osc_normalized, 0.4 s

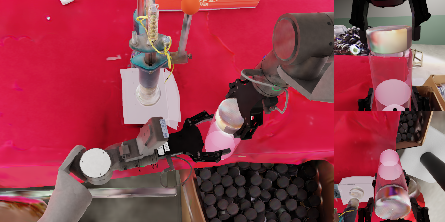R 436 -15 207, -12 16 -98, -90 -44 4, 70. L 426 -5 101, 53 -85 0, -85 -53 0, 70. Camera 134 71 943, 34 5 -94, 31 -95 6

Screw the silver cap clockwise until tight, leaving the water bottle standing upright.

[-0.001, 0.002, 0.001, 0.000, 0.000, 0.000, -0.85, 0.002, 0.001, -0.001, 0.000, 0.000, 0.000, 0.19]
